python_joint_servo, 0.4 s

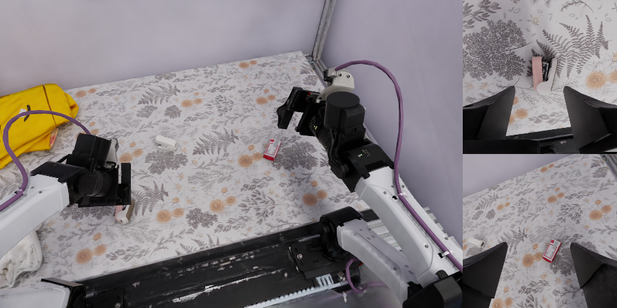R joints 4 36 32 -12 6 21, 281 -287 229, 97 -3 -26, -11 -95 -31, 91. L joints -27 73 43 -34 -6 -14, 242 201 77, 46 -8 -88, -19 -98 -1, 70. Camera -194 5 795, 56 -15 -81, -25 -97 0
right.servo_j([0.076, 0.628, 0.560, -0.210, 0.105, 0.358])
right.gripper.move(0.091)
left.servo_j([-0.473, 1.273, 0.755, -0.597, -0.102, -0.250])
left.gripper.move(0.070)

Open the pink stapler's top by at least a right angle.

left.servo_j([-0.477, 1.326, 0.788, -0.596, -0.078, -0.205])
left.gripper.move(0.069)
